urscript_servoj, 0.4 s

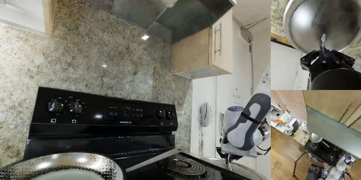R joints -12 58 -29 -92 5 169 41, 604 -491 48, 16 -48 -86, 94 33 -1, 11. Camera 483 476 293, 67 -73 15, -74 -66 9
servoj([-0.2031, 1.0171, -0.5012, -1.6059, 0.0929, 2.9418, 0.7237])
rq_move(224)

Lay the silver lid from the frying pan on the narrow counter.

servoj([-0.2106, 1.0362, -0.5013, -1.5871, 0.0940, 2.9451, 0.7444])
rq_move(255)
